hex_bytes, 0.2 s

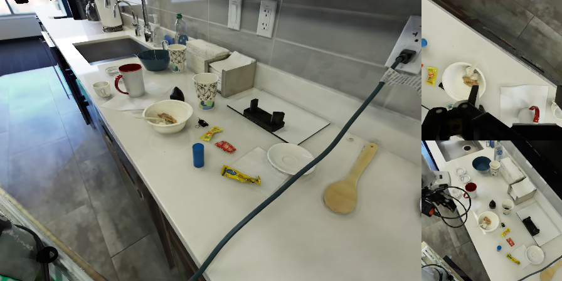R -325 47 466, 11 99 -1, -94 10 33, 84. Camera 393, 0 64 77, 100 0 0

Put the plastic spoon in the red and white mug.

7DF7C88A07E87E18535B6
